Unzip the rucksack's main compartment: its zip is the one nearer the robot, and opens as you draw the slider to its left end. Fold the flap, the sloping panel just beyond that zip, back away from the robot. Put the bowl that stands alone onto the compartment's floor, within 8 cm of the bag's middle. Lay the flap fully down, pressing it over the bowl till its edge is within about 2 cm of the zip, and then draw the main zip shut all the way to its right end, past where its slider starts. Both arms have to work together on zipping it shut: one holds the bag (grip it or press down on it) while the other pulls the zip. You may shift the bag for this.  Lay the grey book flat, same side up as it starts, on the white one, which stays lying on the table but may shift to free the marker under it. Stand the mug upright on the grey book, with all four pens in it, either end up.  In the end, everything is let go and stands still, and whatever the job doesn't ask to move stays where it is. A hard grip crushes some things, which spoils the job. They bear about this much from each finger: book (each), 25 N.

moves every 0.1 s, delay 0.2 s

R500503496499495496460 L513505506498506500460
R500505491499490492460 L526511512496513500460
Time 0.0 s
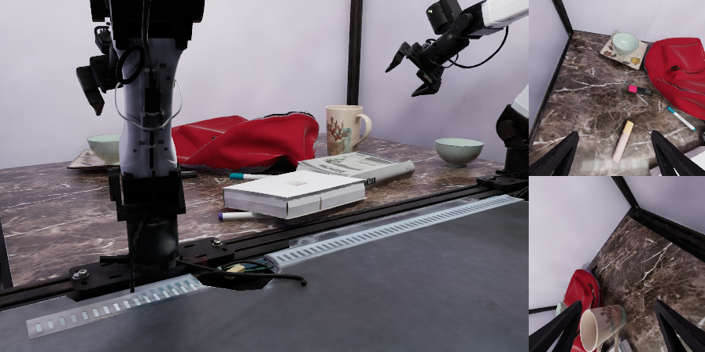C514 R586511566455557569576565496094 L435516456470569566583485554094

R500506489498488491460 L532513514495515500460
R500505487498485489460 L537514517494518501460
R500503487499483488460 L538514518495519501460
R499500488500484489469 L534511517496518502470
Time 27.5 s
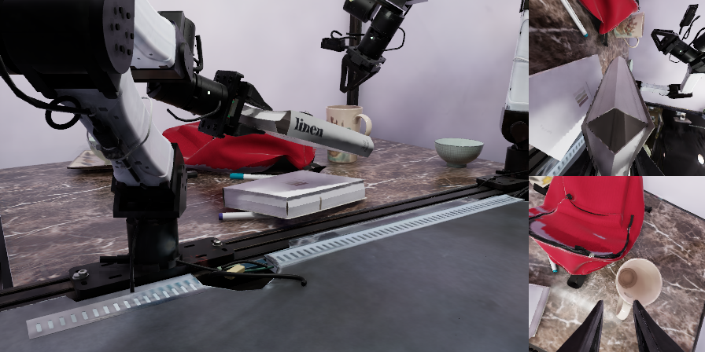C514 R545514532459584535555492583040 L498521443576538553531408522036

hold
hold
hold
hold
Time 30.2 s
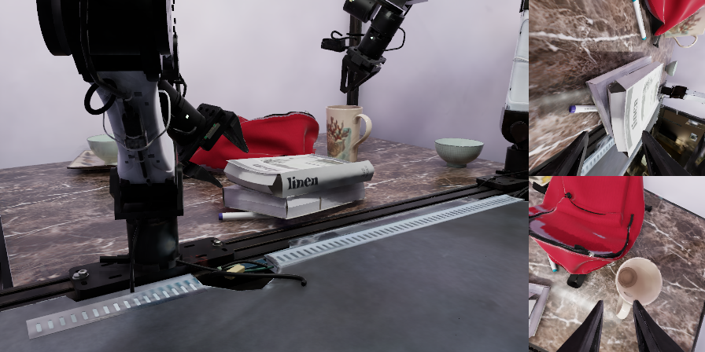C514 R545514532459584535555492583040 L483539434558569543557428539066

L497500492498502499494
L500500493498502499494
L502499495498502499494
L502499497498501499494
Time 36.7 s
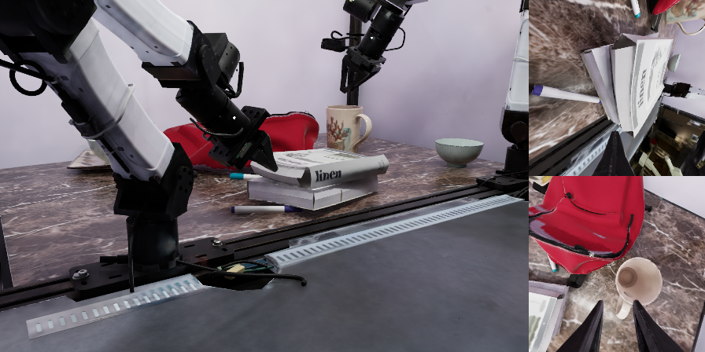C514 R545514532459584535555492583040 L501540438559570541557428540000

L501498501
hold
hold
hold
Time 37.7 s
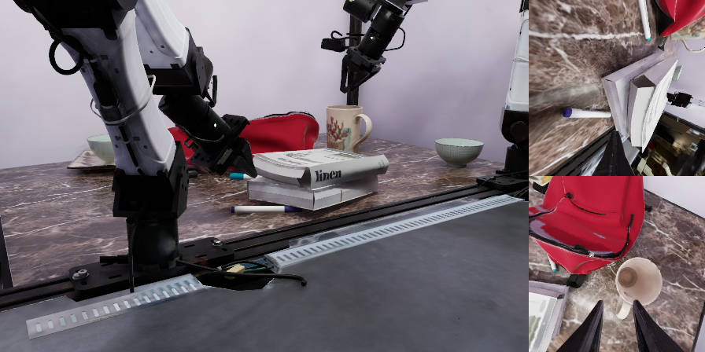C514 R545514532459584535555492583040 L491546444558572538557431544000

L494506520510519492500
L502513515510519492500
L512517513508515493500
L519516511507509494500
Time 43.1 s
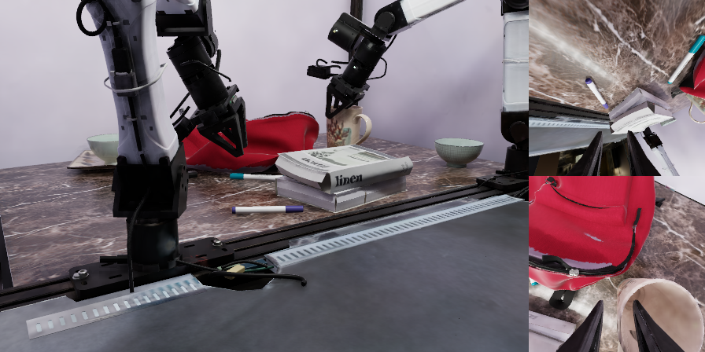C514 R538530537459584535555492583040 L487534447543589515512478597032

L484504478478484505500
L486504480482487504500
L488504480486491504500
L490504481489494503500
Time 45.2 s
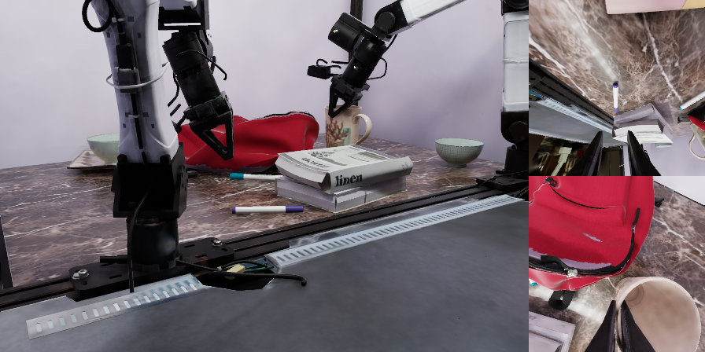C514 R538530538459584535555492583009 L482535441537593502495500600032

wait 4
R499478493
R499456487500498500492
R498452473500495500492
R493450463502493502492
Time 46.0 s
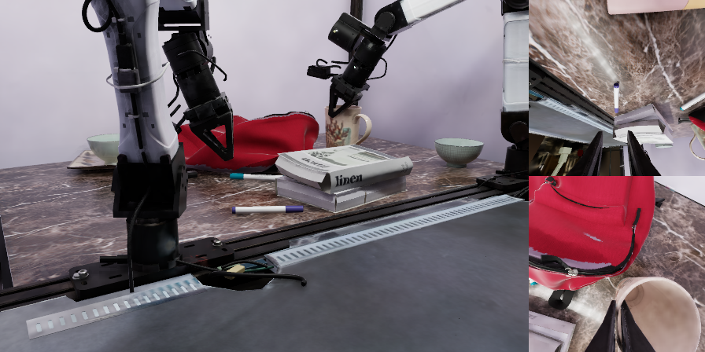C514 R539530537461586533554492584009 L482535441537593502495500600032

R488454457503491506492
R489459468504494507492
R488460472504496508492
R486458472504497509492
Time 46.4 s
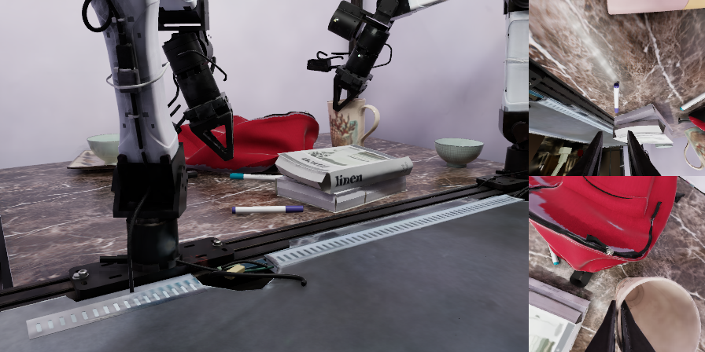C514 R539524523462589526543492590009 L482535441537593502495500600032

R484456465505495510492
R484457471505497510492
R486457472505497511492
R486457473505498510492
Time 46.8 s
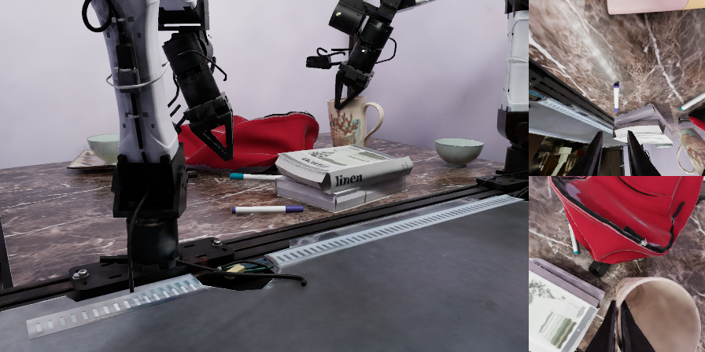C514 R538522510460590520533494594009 L482535441537593502495500600032

R486457468505497510492
R486458473505498511492
R486459473505498511492
R487461472504498510492
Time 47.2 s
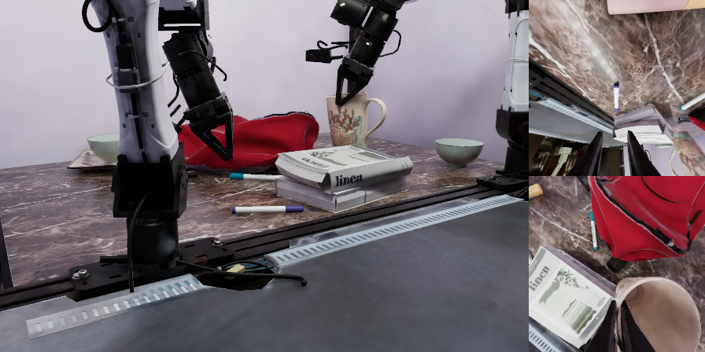C514 R536518499458589517526494596009 L482535441537593502495500600032

R486458466504497510492
R485460472504498511492
R484464471503498510492
R485469471503498508492
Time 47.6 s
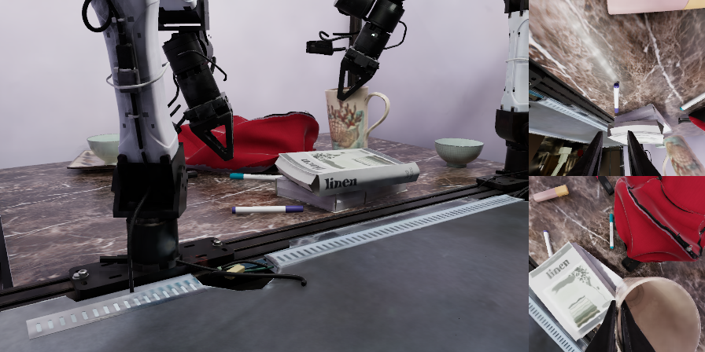C514 R535514488455588513517494598009 L482535441537593502495500600032

R485469465503497507492
R484472470503498508492
R484473469503497508492
R485473469503498507492
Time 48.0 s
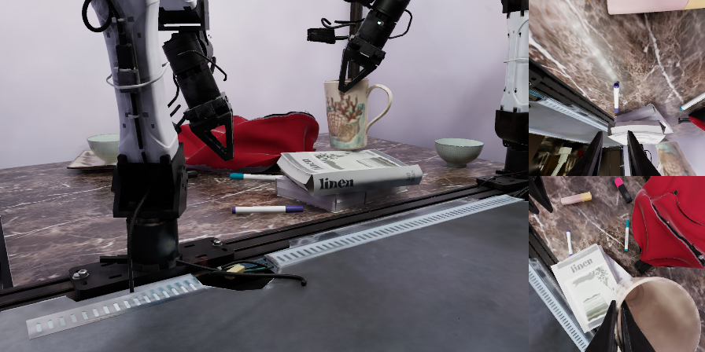C514 R534510476453588509509494599009 L482535441537593502495500600032

R483470464503497507492
R484472469502498508492
R486479471502498508492
R488486476502499507492
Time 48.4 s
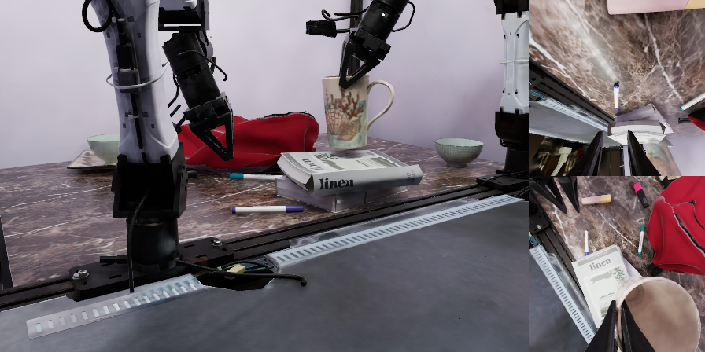C514 R532507465453588505501494600009 L482535441537593502495500600032

R486489477503499507492
R485487483502501508492
R485489491502502509492
R484489498501504511492
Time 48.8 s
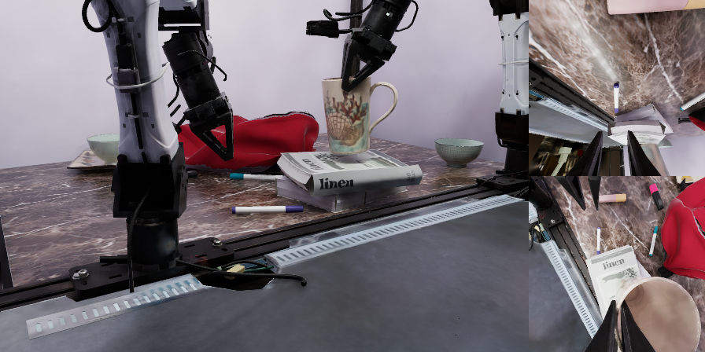C514 R533510457455589503495494600009 L482535441537593502495500600032

R484492500501504511492
R485495500501504511492
R486493500501504510492
R487492500501504510492
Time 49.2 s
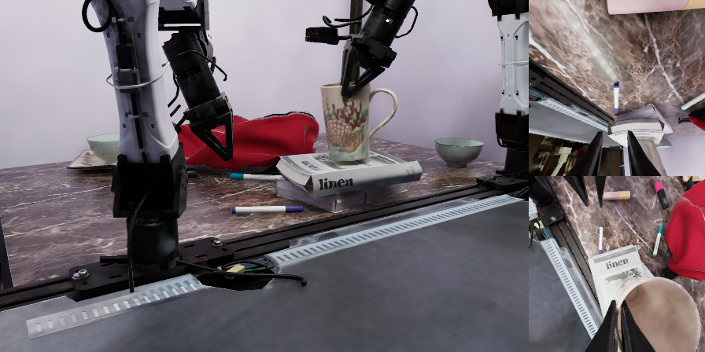C514 R532512457454589503495493600009 L482535441537593502495500600032

R486494500501504509492
R487497500501504509492
R487499499501504508492
R488499499501504507492
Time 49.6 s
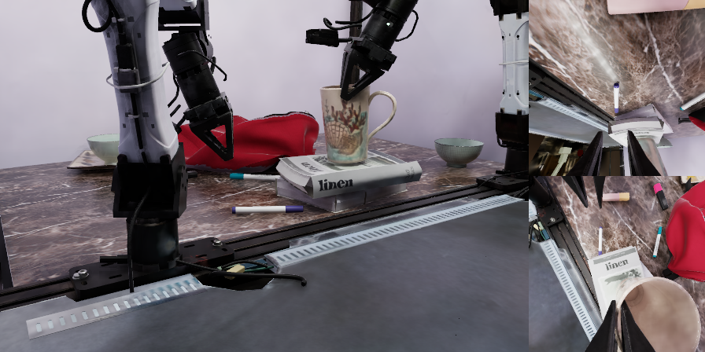C514 R532512457452588504495493600009 L482535441537593502495500600032

R487498499501504507492
R488498499501504506518
R488498499501504506518
R489498499501503506516
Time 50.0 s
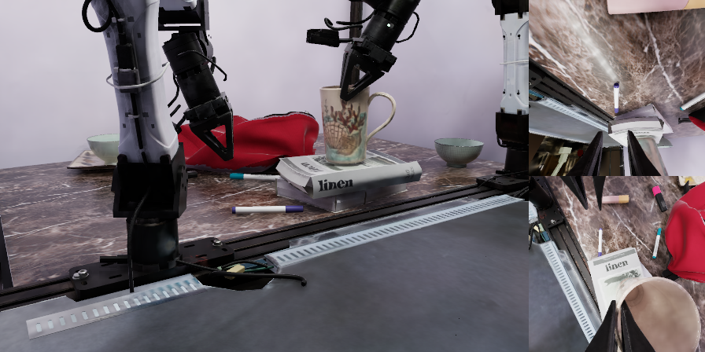C514 R532513457451587504496493600009 L482535441537593502495500600032

R491498499501503505500
R492498499501503504500
R495498498501502502500
R496499497
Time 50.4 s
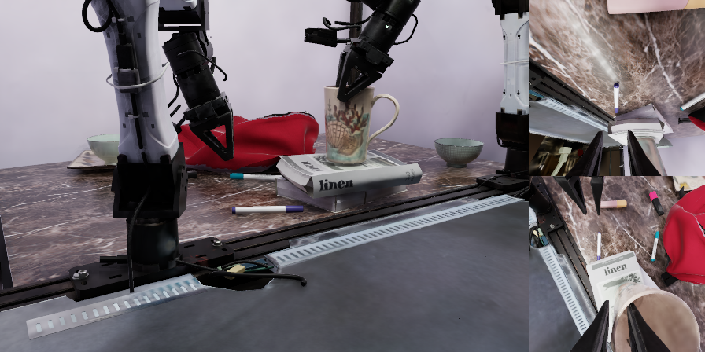C514 R530512458448585506498492600025 L482535441537593502495500600032

R497500497
R498499498
R499499498
R500498498
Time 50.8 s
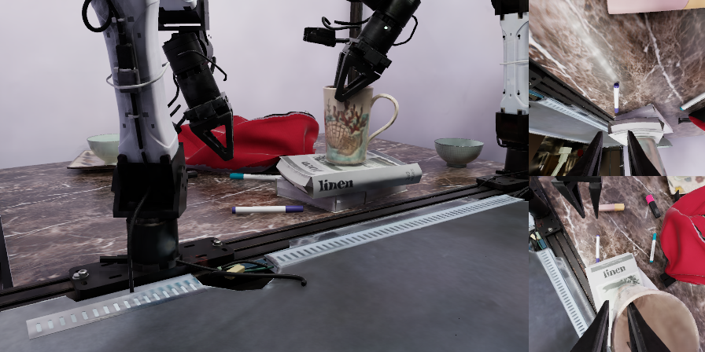C514 R529513457447584507499491600025 L482535441537593502495500600032

R500498499
R501498499
R501498499
R502498499
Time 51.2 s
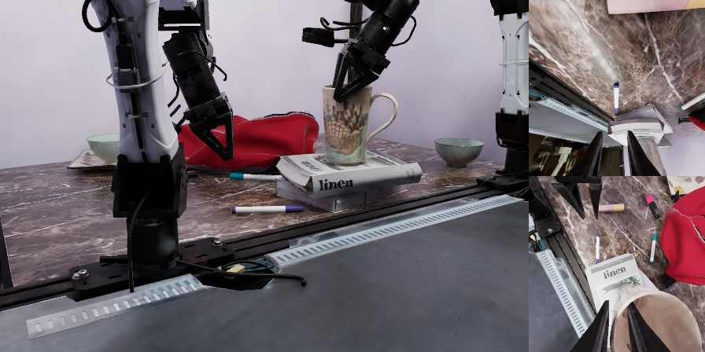C514 R528513457447584507499491600025 L482535441537593502495500600032

R502499499
hold
hold
hold
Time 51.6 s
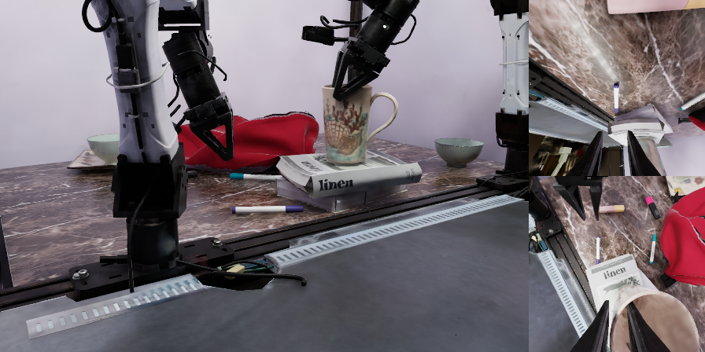C514 R528512457447584507499492600025 L482535441537593502495500600032

R506492500 L503515501500501502500
R509483499 L506529502500501503500
R510481499 L507532502500501504500
R513471499 L508537506500501505500
R517465501 L507539509502501506500
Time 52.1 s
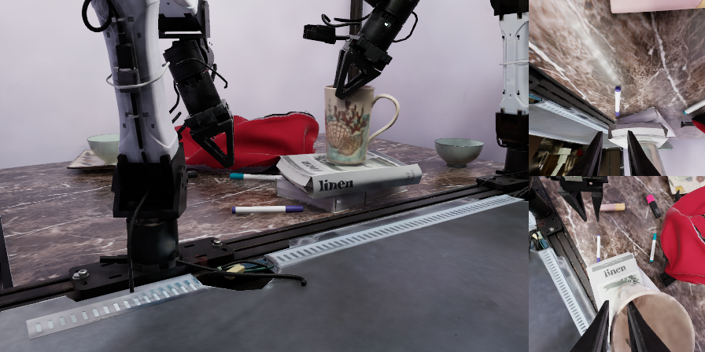C514 R529510456447585506498492600025 L483541439536593499495502600032

R518467503 L505534509503501506500
R517466514502499498525 L504532509503500506500
R517467524505497496525 L503528511505500504500
R515474524505497495516 L502522509504500504500
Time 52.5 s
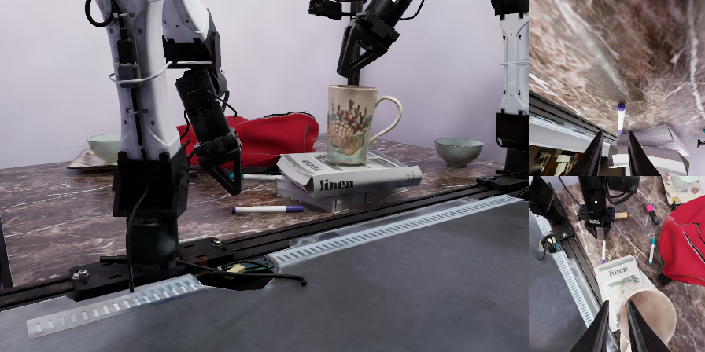C514 R531500455445584504497493600034 L485551439533594498496503600032

R506487535508494493500 L501518507503500503500
R499504544511491490500 L501512508503501503500
R493511550513489488500 L501512506502501503500
R488513550513487488500 L500510503501501503500
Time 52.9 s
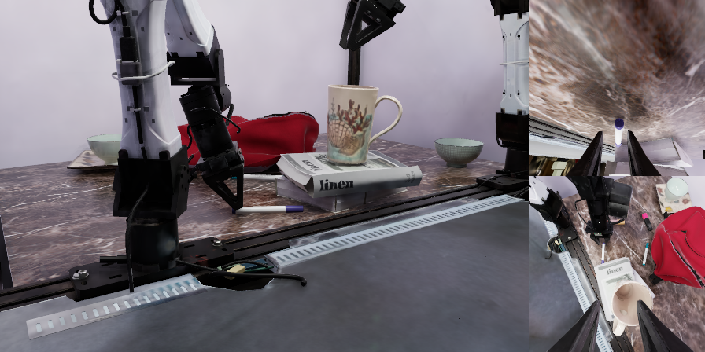C514 R532491461445584504493491599050 L486557441533594501495501600032

R488513547513484488500 L500507501501501503500
R489513545513483488500 L499504501501501503500
R490515546513483488500 L499503501501501503495
R490517545512483488500 L499503500501501503495
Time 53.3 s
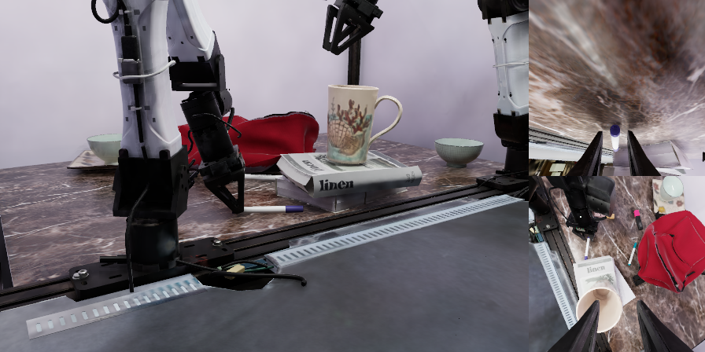C514 R526493475451587508483481597050 L486558442533594501495501600032

R491520545512483488500 L499503500500501503492
R491523544511483489500 L499503500500501503492
R491525544511483489500 L499502500500501502492
R490525542511484489500 L500501501500500501492
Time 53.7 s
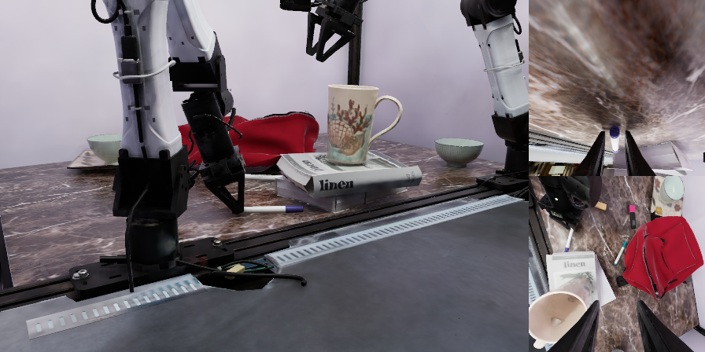C514 R520497490457590512467472590050 L486559442531595501496500600021

R488526542510484490500 L500500501500500500492
R489528542510485490500 L500500500500500500492
R492528539509486490500 L500500500500500500494
R495520530507489493500 L500500500500500500495
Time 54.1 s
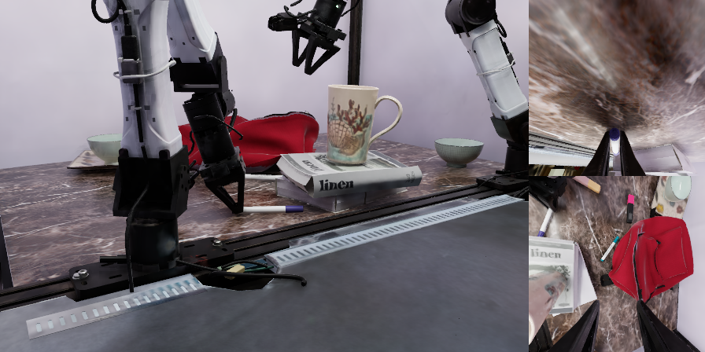C514 R516503500462591515455468584050 L486559442530595501496500600012

R495516526506490494500 L501500500500500500495
R495513523506491496500 L501500500500500500495
R494513524505493496500 L501500500500500500506
R496514524505494496500
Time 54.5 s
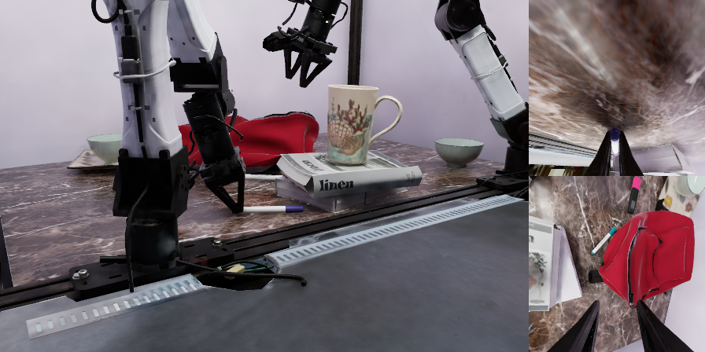C514 R513509508465592517445466576050 L486559442530595501496500600011

R496513522504496496500
R497511519504496497500
R497509518503497497500
R499509518503497497500
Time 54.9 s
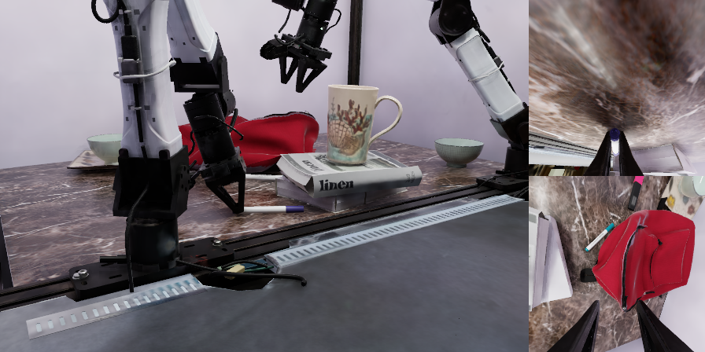C514 R511512511467593517441465573050 L486559442530595501496500600011

R499509518503498497500
R501510518503498496500
R501508515502499497500
R502507513502499497500
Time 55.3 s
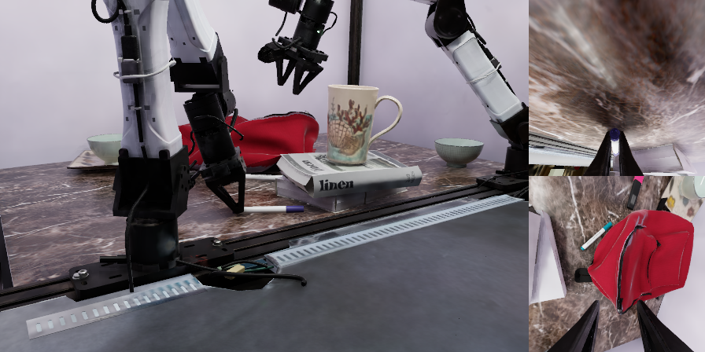C514 R510513513467593518439465571050 L486559442530595501496500600011

R504506511502500497500
R504505511502500497500
R505505511
R504505511
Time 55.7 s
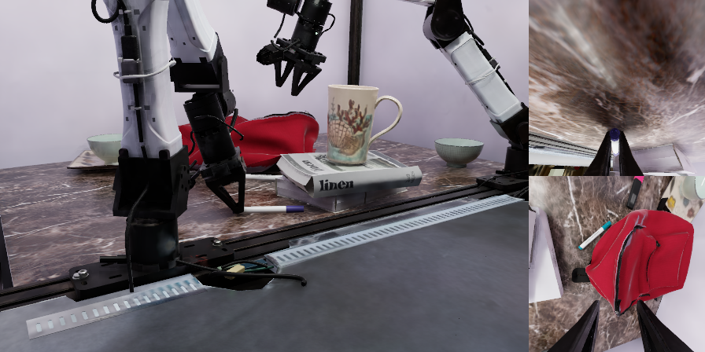C514 R510513514467593518438464570050 L486559442530595501496500600011

R505505510
R504505507
R504504503
R503502500
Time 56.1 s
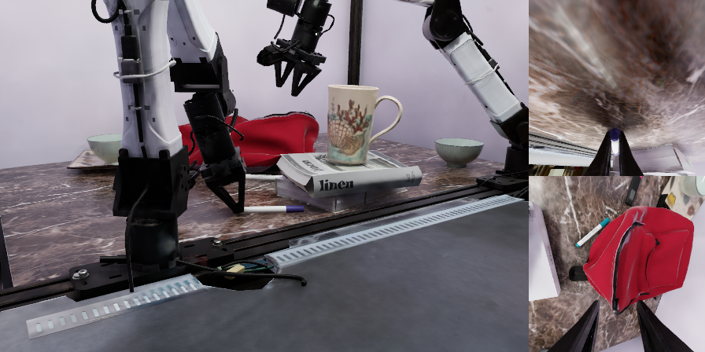C514 R510514517468593519438464570050 L486559442530595501496500600011

R503502499
R503502498
R502501499
R502501498
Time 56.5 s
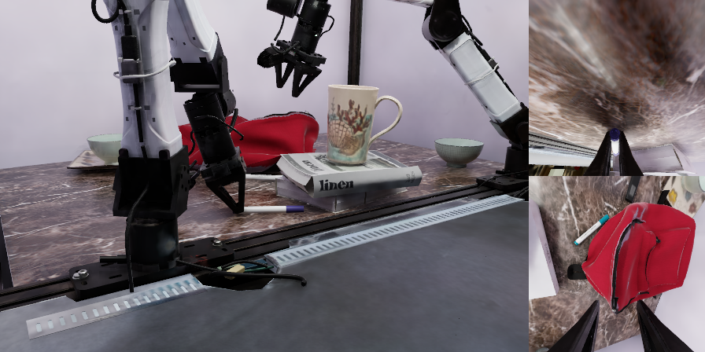C514 R510514517468593520438464569050 L486559442530595501496500600011

R502501498
R501501499
hold
hold
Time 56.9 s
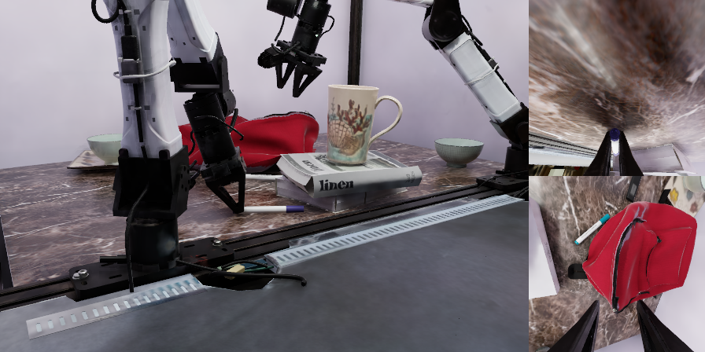C514 R511514517469593520437465569050 L486559442530595501496500600011

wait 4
L488493501
L477487501
L473471501503504503500
L475455502507507506500
L484439501512513510500
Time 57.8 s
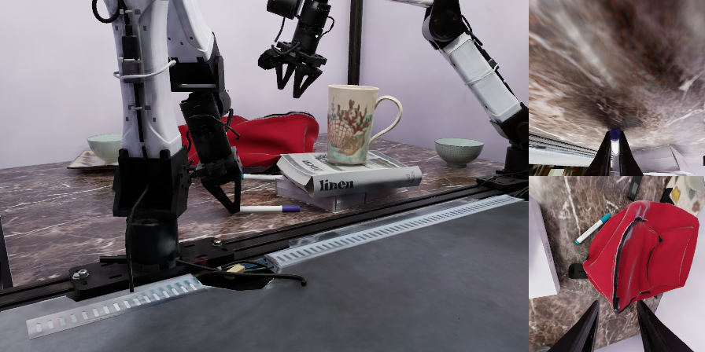C514 R511515517469593520437465570050 L481557443529596502495500600011

L488432499513515513500
L495436496512516516500
L502442495511516518500
L508450497511516520500
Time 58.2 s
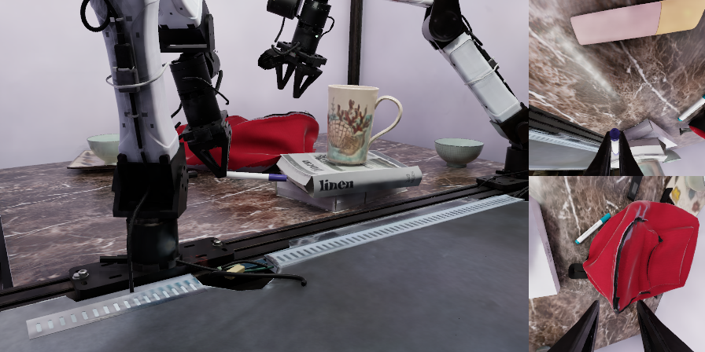C514 R511515517469593520437465570050 L479539446521597514506485599011

L511453501513515520500
L512454505514513520500
L511454508516511520500
L510454511517510520500
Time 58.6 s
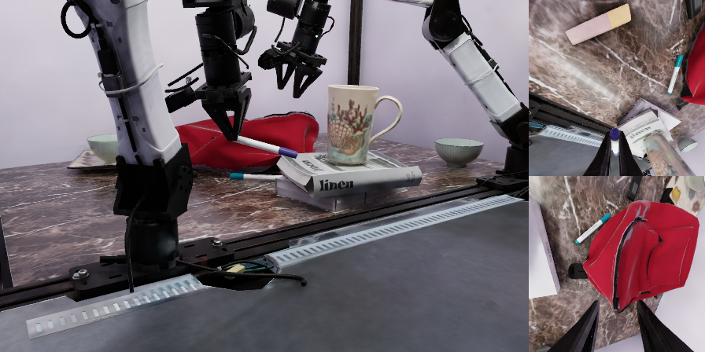C514 R511515517469593520437465570050 L487523446507597524532475591011

L510456512516509520500
L510456513517509521500
L510454514517510521500
L510453514518510521500
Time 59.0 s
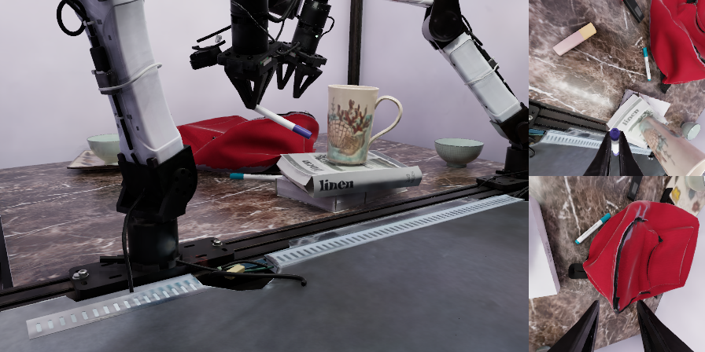C514 R511515517469593520437465570050 L494512448498593537547469582011

L509452515519510520500
L508451515519511521500
L509450515519512522500
L509449516520513522500
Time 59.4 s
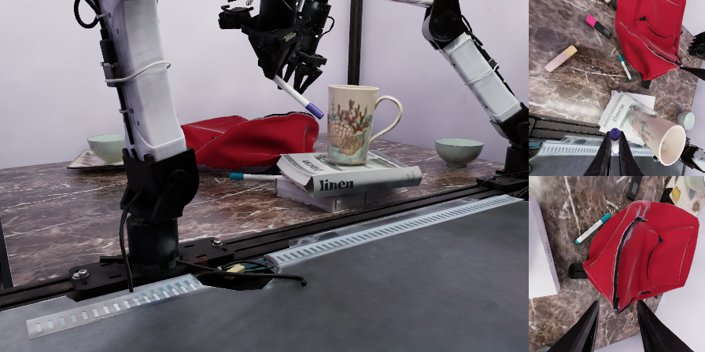C514 R511515517469593520437465570050 L502499452490585552563465570011

L510449516520513523500
L510450516520513523500
L513448517520513523500
L517454519519512522500
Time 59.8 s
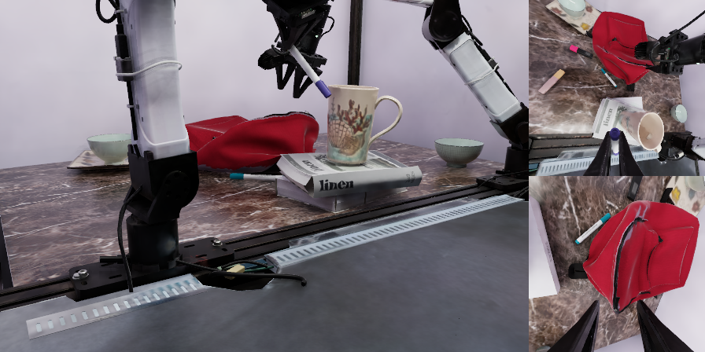C514 R511515517469593520437465570050 L510485456486571569579466551011

L521459522518511520500
L517468520515509517500
L522475522514507514500
L527478524514506511500
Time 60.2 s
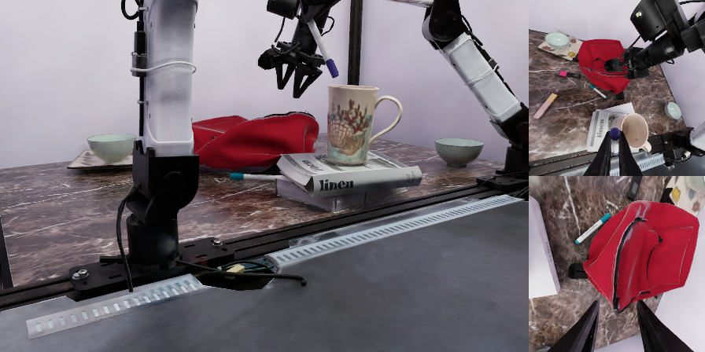C514 R511515517469593520437465570050 L518477461484560578590475537011

L529480524513505508500
L531488525512505508500
L532494525511505508500
L522491519510503505500
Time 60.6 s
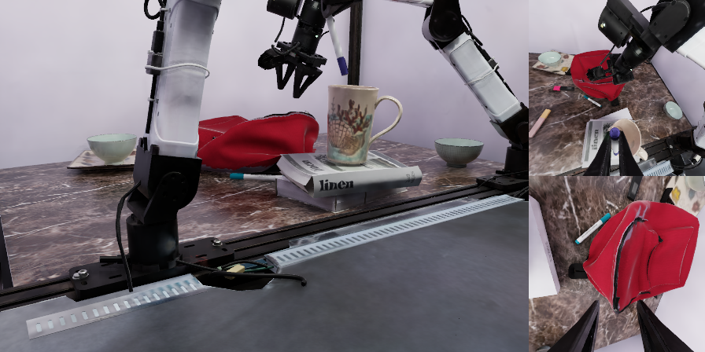C514 R511515517469593520437465570050 L527477467484554583594481530011

L515502514507502504500
L507511510504500503500
L503522508502499503500
L502530507500499504500
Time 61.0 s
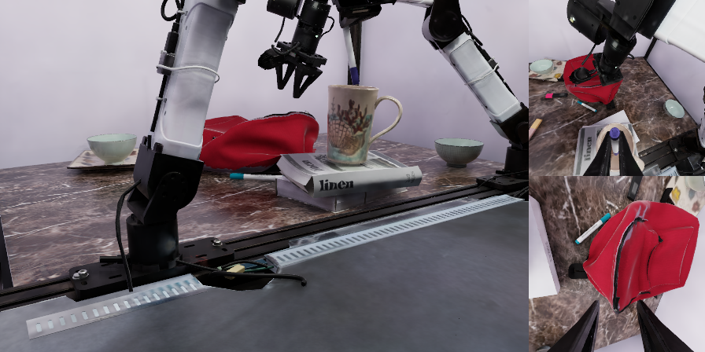C514 R511515517469593520437465570050 L533482471485552584596487526011

L503530507500499503500
L503529507500499503500
L503517507
L503517507500499501500
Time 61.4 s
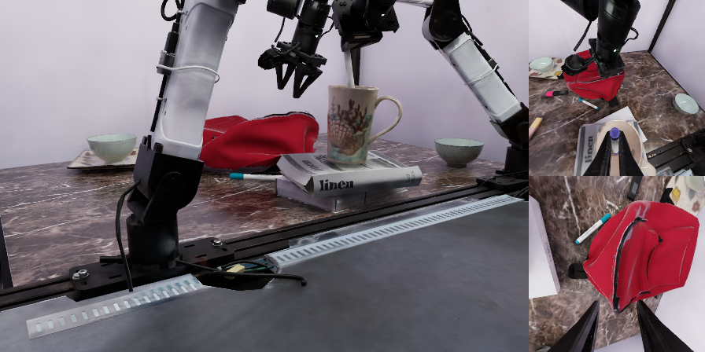C514 R511515517469593520437465570050 L534493471481553582596494526011

L502515507500499500500
L501518506499499501500
L501514505
L501512505
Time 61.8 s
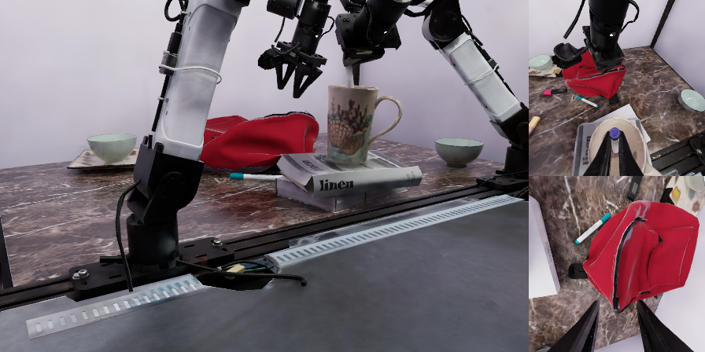C514 R511515517469593520437465570050 L535499471480555581597497526011

L500510505500499499500
L500509505
L500508505500499499500
L500508504
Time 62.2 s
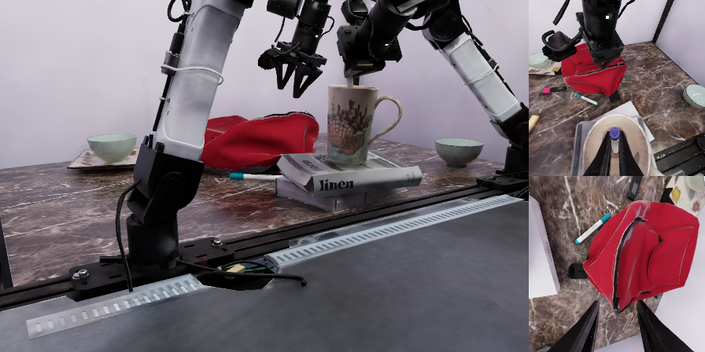C514 R511515517469593520437465570050 L536503471479556580597499525011

L500509504500499500500
L500509504
L499506505
L499504505
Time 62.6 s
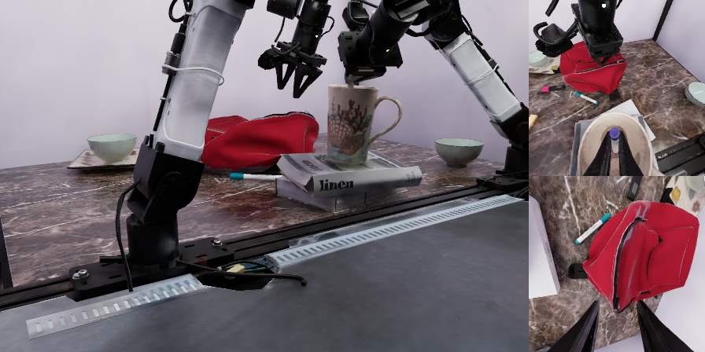C514 R511515517469593520437465570050 L536506472479556580597500525011

L498500505
L499499504
L498499504
L498499504
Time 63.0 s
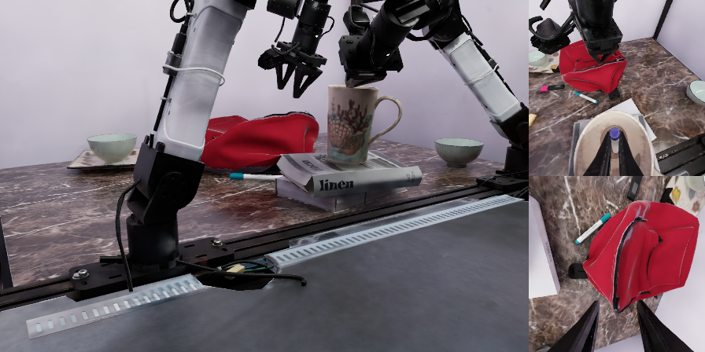C514 R511515517469593520437465570050 L537507472479556580597500525011

L498500504
L497499503
L497499503
L498498502
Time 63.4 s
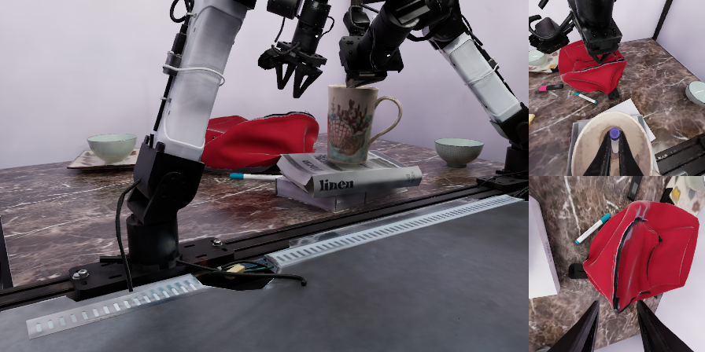C514 R511515517469593520437465570050 L537507472479556580597499526011

L499498501
L499498500
L499498500
L499498500
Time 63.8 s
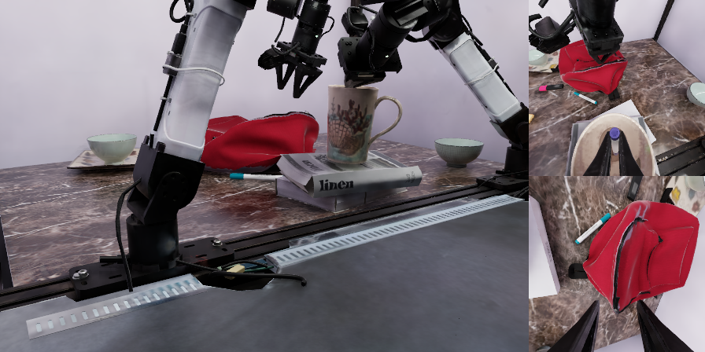C514 R511514517469593520437465570050 L536507473479556580597499526011

L499498500
L499498500
L499498500
L499498500
L499498500
L499498500
L499498500500500501514
L498497500500500501511
L494482496502497495507
L489466492503494490500
L478466494501489485500
